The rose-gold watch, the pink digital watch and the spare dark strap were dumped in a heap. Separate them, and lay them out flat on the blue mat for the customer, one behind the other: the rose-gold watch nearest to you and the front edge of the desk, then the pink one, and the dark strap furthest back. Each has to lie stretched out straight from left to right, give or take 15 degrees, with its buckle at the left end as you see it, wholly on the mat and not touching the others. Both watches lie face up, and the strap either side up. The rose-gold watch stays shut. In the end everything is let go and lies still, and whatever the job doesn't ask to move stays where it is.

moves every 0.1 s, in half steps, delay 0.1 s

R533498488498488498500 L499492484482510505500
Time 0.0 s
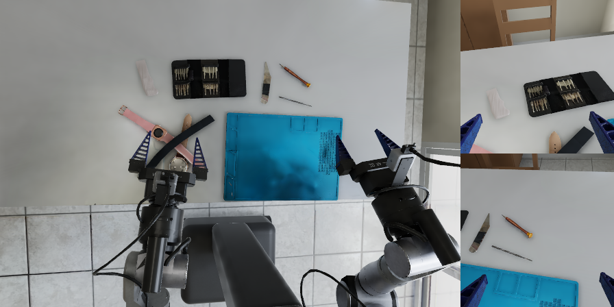C600 R606670253486555582599503514104e618669147 L497676252514529595599503485103e481667123

R569494479494476498500 L496484468464520508500
R611492471492474494500e633462486 L492464468463524512500
R621490466494468494500e637448479 L492466466461526514500e387454598
R628492464494466492500 L492466466459526518500e397442609
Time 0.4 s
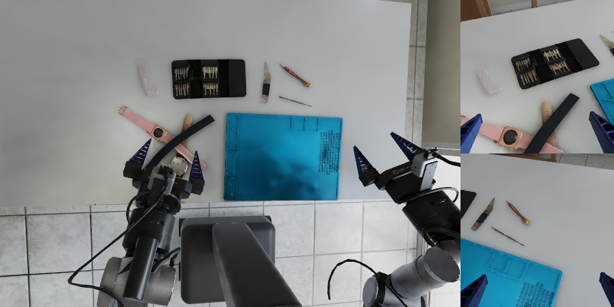C600 R619669248470558576594503535104e635664146 L497674245525554580595501470103e466662133

R628492466492468494500 L488466467459524520500
R626492466492468494500 L490466468461524520500
R623492466492468494500 L488470469461524520500
R607492469494472496500e574418502 L490472468463522520500e448398591
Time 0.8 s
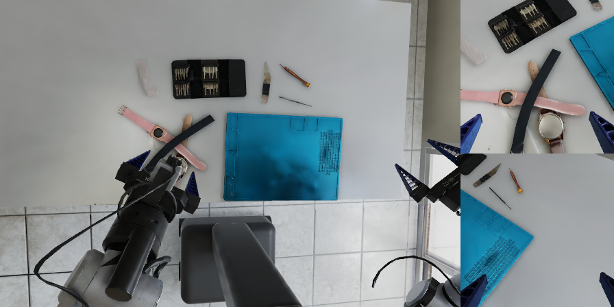C600 R644667240455564562581500559104e655651145 L495669236528580553587501451103e449649155

R593492473496476496500e566418501 L492474468463522520500e456390580
R555502483494488496500 L491486484479512513500
R516502495 L498494502496502504500
hold
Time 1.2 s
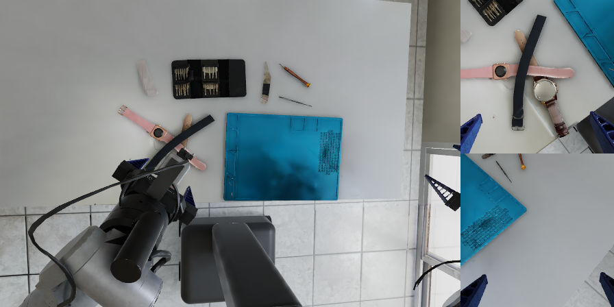C600 R658666235448567553572500570104e665638146 L494665231524591533581500441103e443633169

hold
hold
L488530499500502500487
L478560499500504500487
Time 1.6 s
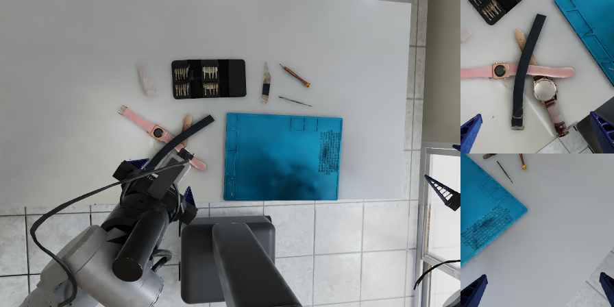C600 R658666235448567553571500570104e665638146 L494666231524591533580500441101e442634168

L468592494498504498473e477508435
L462604496500504498479e479506429
L453614490498504500470
L457614490496504498479
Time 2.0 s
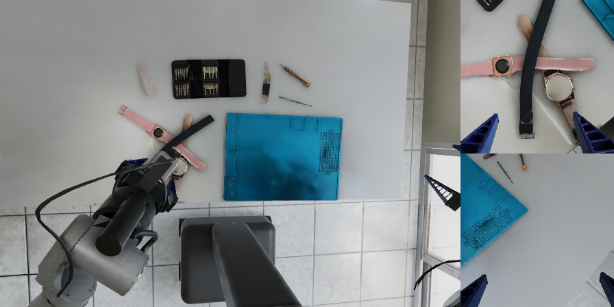C600 R658666235448567553571500570104e665638146 L487684231526590534578501437067e440637157

L464598492496504498476
L468584494498502500485
L482546495500500500493
L496516494
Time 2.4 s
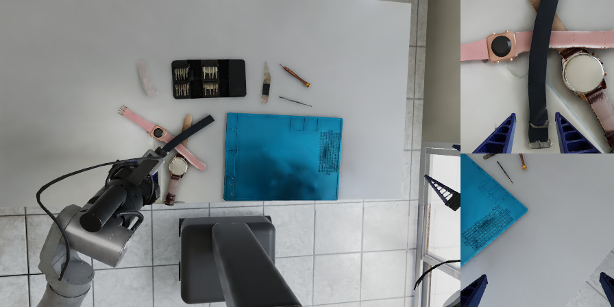C600 R658666235448567553571500570104e665638146 L480702231527591532576500435039e441641149

hold
hold
L506518506
L513536511500502500500
L515540511
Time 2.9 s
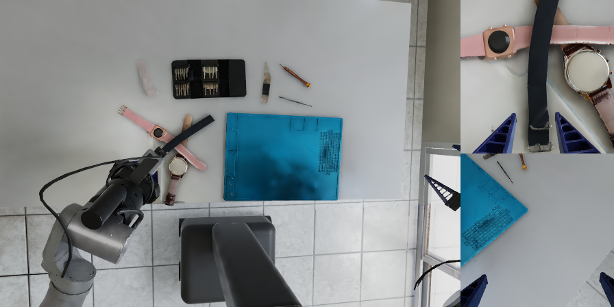C600 R658666235448567553571500570104e665638146 L481705231527591532576500435039e442643149

L513534513498502500500
L508524510
L504516508
L502508504500500500461
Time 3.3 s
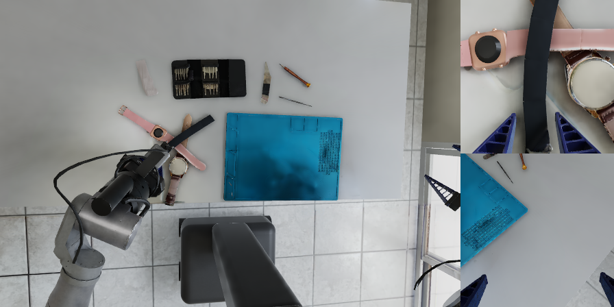C600 R658666235448567553571500570104e665638146 L483711233528591531575500434039e445645151

L502502502500500500461
L500500500502500500476
hold
hold
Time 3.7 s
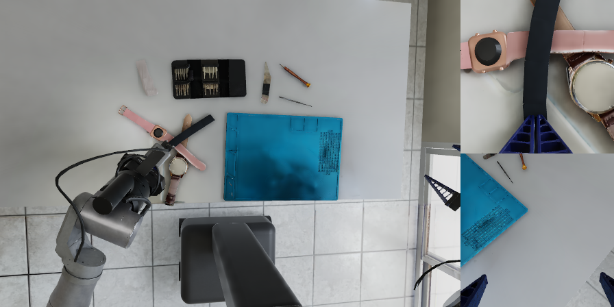C600 R658666235448567553571500570104e665638146 L483712233528591531575500434005e445646152

hold
L500470502
L500440502
L502408508
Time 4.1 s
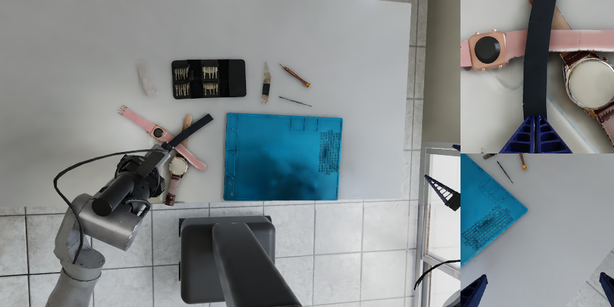C600 R658666235448567553571500570104e665638146 L483708233528591531575499434004e444644152

L507390512
L513380521
L519380525
L517400523
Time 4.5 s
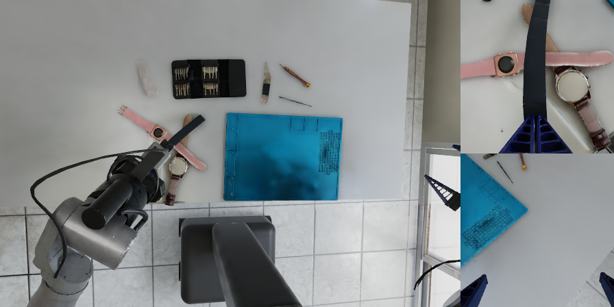C600 R658666235448567553571500570104e665638146 L485686235528591530575499434004e441637158

L513418519
L508456510
L502484506e492480506
Le492486500
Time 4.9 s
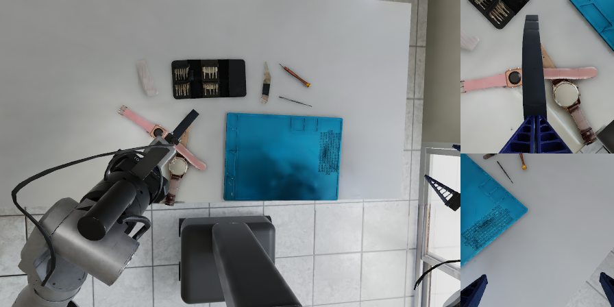C600 R658666235448567553571500570104e665638146 L487673238528591532575500434004e440632166

hold
hold
hold
hold
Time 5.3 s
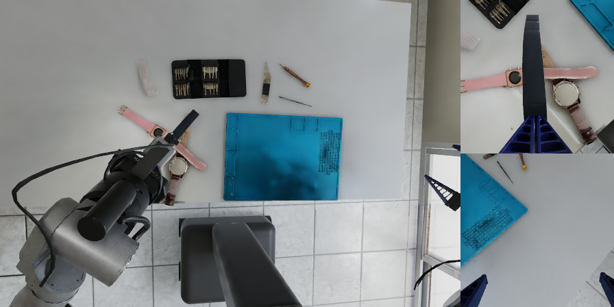C600 R658666235448567553571500570104e665638146 L487673238528591532575500434004e439630165

hold
hold
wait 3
L536500504498510500497
L572502509498520500497
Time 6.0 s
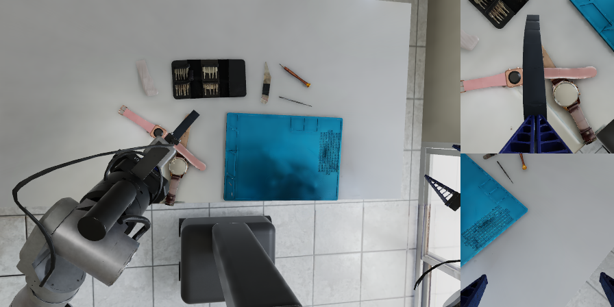C600 R658666235448567553571500570104e665638146 L489673238528591531574500433004e440630167

L607498515500528500497
L623500514500532500497e548492578
L631498516502536500497e556488579
L627498516500536500497
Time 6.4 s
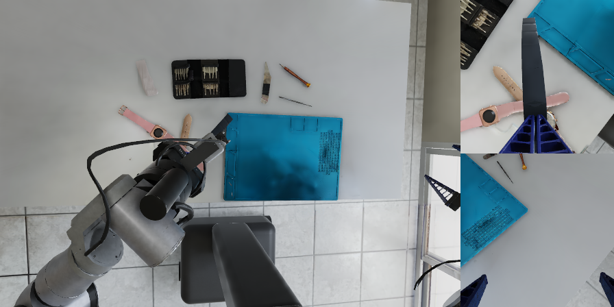C600 R658666235448567553571500570104e665638146 L511674240534591524559499419004e449631180

L629498516500536500497
L629498518500534502497
L629500516500534502497
L627498516500534502497e597472559
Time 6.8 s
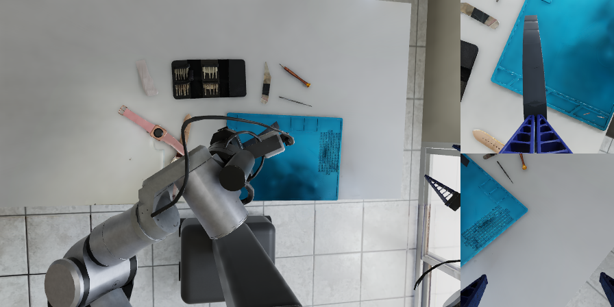C600 R658666235448567553571500570104e665638146 L538674243539591514536499407004e467630195

L627498516500532502497e601466551
L625498518502532502497
L621500514500532500497
L613500515500528502497
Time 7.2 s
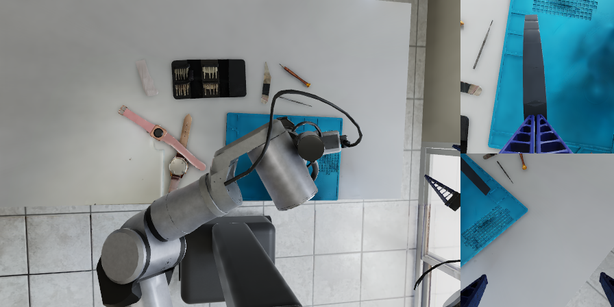C600 R658666235448567553571500570104e665638146 L565674246541591504511499401004e488625205

L573516513500520504497
L537528510500514504497
L488554509498506508497
L464568504500502510497
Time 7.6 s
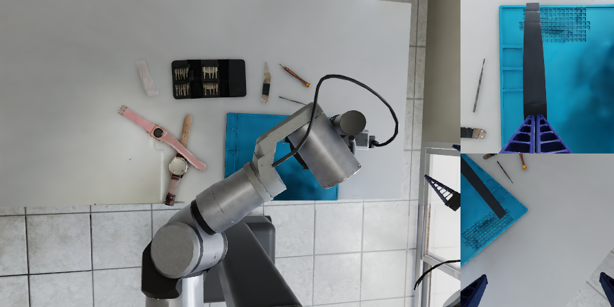C600 R658666235448567553571500570104e665638146 L577678248539592498497499400004e504621206

L448580503501500512497
L448580501501500512497
L454576500501500512497
L456574500499500512497
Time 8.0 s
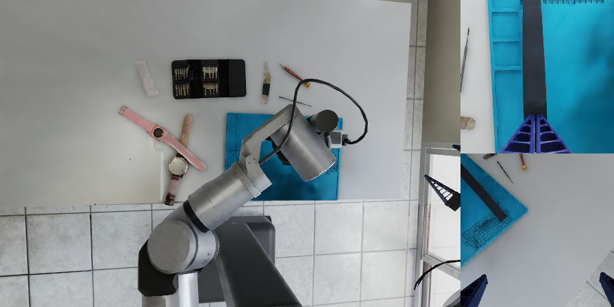C600 R658666235448567553571500570104e665638146 L568694248531595499497500400004e502627205

L466566500498500508497
L474558499500500506497
L482548499
L490540498
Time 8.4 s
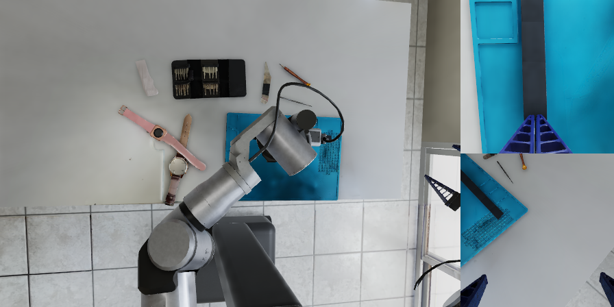C600 R658666235448567553571500570104e665638146 L561707249526597499497499400004e501631203

L496522498
L498508498
Le500492504
Le500492504
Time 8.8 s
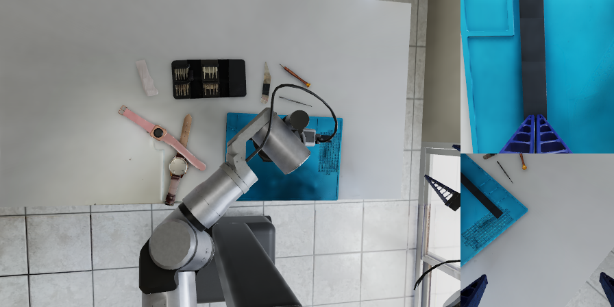C600 R658666235448567553571500570104e665638146 L561711248526597498497499400004e501632202

L498498504
hold
hold
hold
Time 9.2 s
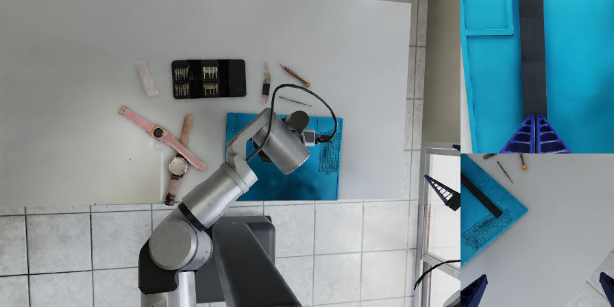C600 R658666235448567553571500570104e665638146 L560711248525597499497499400004e501632202

hold
hold
hold
hold
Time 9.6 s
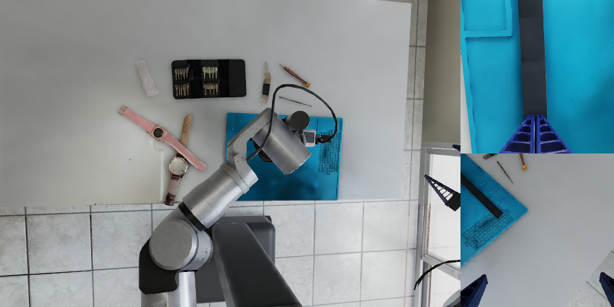C600 R658666235448567553571500570104e665638146 L561711248526597498496499400004e501632202

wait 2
L500500500500500500531
L500500500500500500531
L500500500500500500521
hold
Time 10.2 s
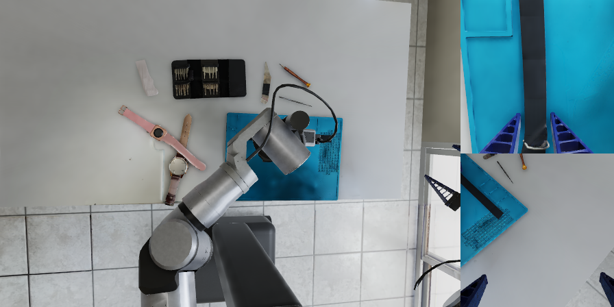C600 R658666235448567553571500570104e665638146 L561711248526597498497499400032e501632203

hold
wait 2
L496468500
L492438500
L484420505502492500500
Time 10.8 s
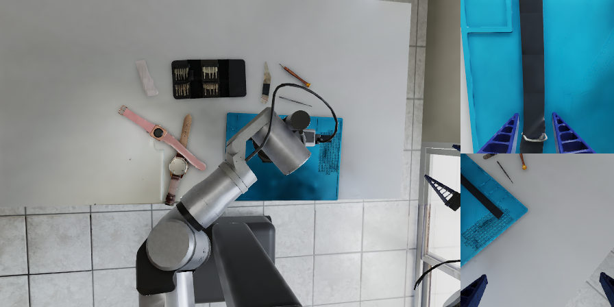C600 R658666235448567553571500570104e665638146 L559707248525597498497499400033e499631203

L474420505502482500500
L450450508500460502500
L432480511500440504500
L418500510498432506500
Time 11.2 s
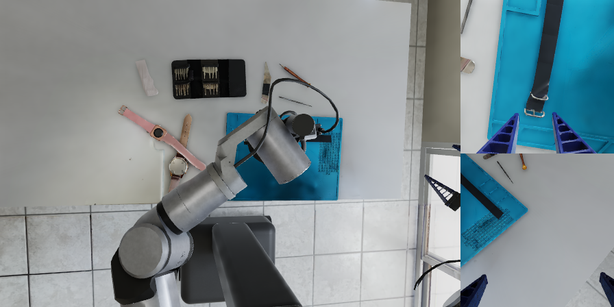C600 R658666235448567553571500570104e665638146 L551694250523597504522499402033e490627204

L416500508498430504500
L416500510498428504500
L414502510496428504500
L416502510496428502500
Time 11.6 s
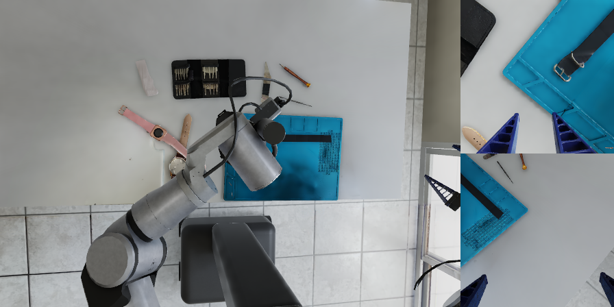C600 R658666235448567553571500570104e665638146 L533694253514598513570499428033e478628201

L412502512496426502500
L414502510494426502500
L412502510494426502500
L410502512494426500505
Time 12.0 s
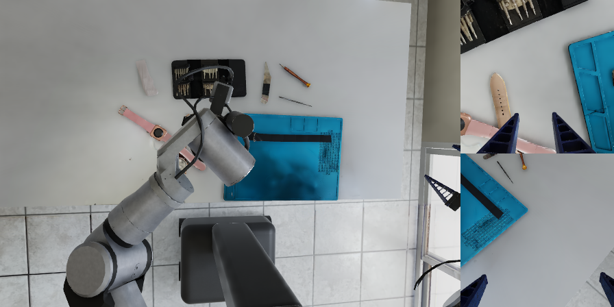C600 R658666235448567553571500570104e665638146 L515694256504599515597499477033e472628199

L410502512494426500505
L410504512494426500500
L412504510494426498500
L410504510494424498500e478482497
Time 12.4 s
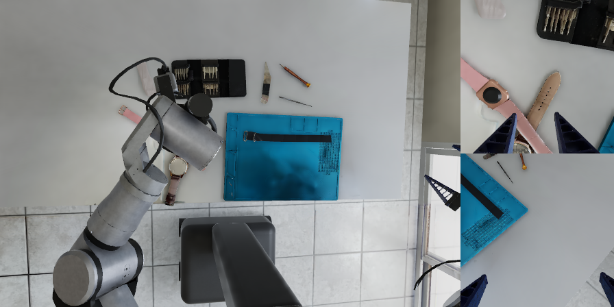C600 R658666235448567553571500570104e665638146 L497694259497599512595499532038e467627197

L408502510496424498500e480478499
L407508515496430498500
L409518514496434494500
L426534512496460494500
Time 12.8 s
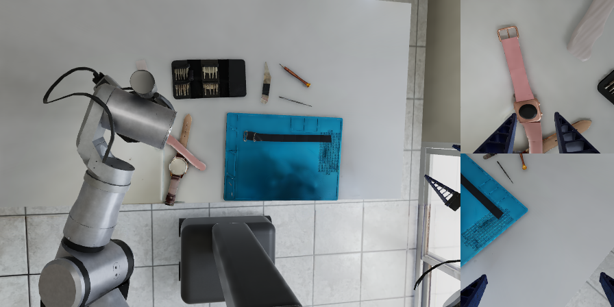C600 R658666235448567553571500570104e665638146 L477696261494600506565499576038e465625197

L444546511496486494500
L474530505
L490508498
hold
